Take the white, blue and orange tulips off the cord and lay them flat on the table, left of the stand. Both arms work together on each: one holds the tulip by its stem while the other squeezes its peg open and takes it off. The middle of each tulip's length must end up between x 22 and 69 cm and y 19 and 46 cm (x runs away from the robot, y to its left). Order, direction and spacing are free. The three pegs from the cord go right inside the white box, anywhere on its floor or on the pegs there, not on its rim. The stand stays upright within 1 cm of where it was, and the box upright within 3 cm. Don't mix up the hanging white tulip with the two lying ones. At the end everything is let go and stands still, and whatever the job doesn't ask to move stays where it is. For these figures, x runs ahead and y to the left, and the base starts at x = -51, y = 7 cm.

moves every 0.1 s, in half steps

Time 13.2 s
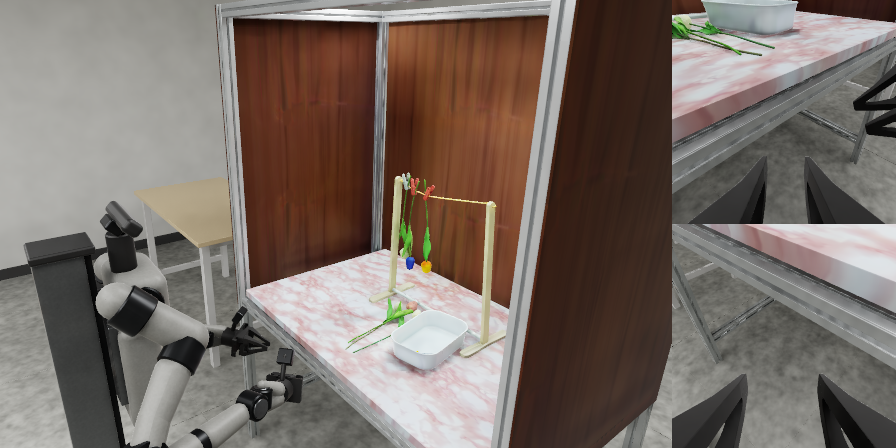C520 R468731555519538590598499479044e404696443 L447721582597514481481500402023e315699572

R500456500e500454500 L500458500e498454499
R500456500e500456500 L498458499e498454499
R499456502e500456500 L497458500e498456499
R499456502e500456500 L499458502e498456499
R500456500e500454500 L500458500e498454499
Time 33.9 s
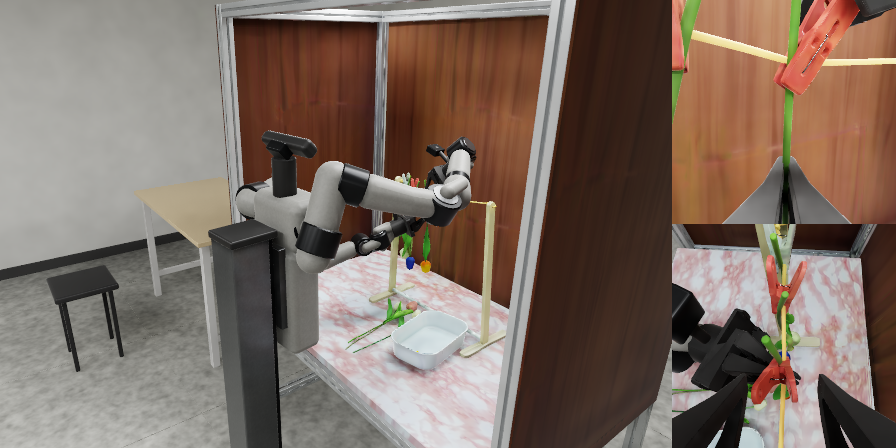C520 R575614641456571555578499563044e561591534 L577633646591466525526497403002e454666604

R500498500500500500460
R500498500500500500460
R500498500500500500470
R500498500500500500489
R500498500500500500489
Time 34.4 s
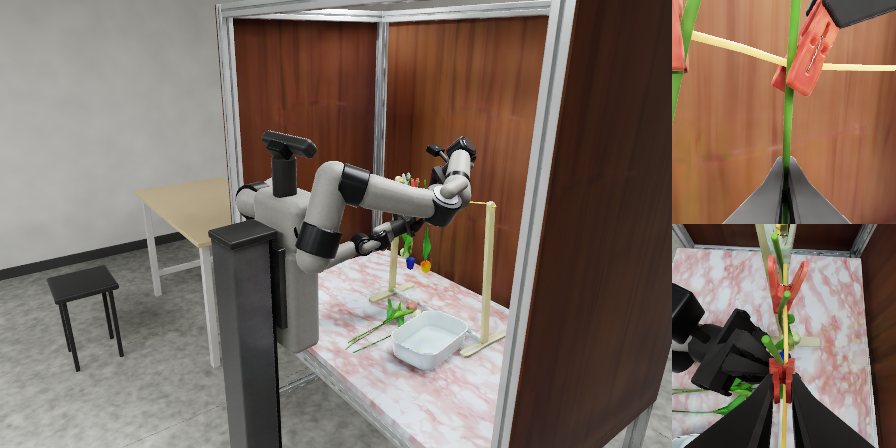C520 R575614641456571555578499563012e561591534 L577633646591466525526497403002e454666604

R500498500500500500489
R505484494
R512470489
R519450482
R525432474
R527432473
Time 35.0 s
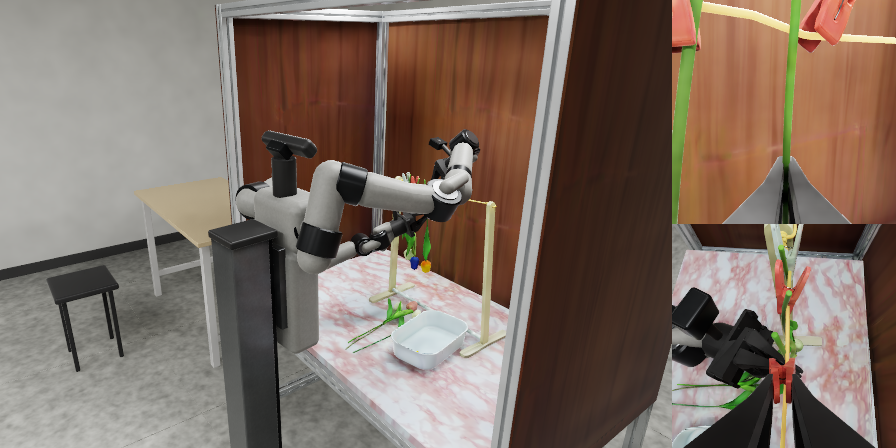C520 R577606638455571554577500564012e560588533 L577633646591466525526497403003e454666604

R525440474
R516466485
R512484492
R505492497
R505492497
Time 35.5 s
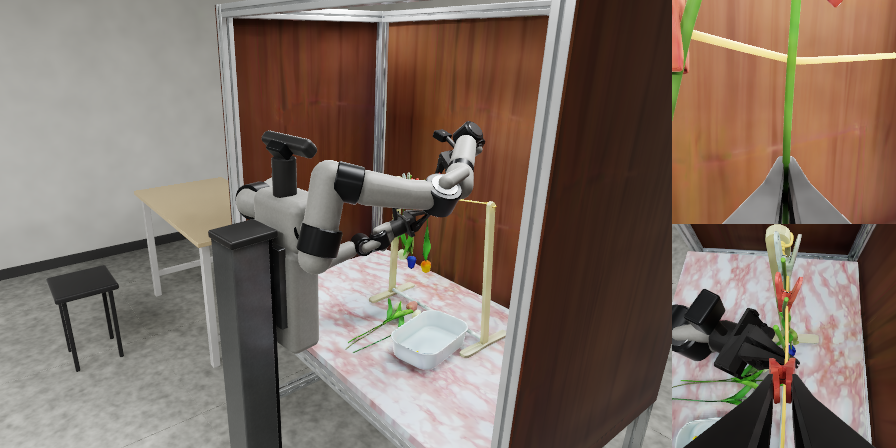C520 R578601636455571554577500564012e560585532 L577633646591466525526497403003e454666604

R505492497
R505492497
R504492498
R503494500
R501496499
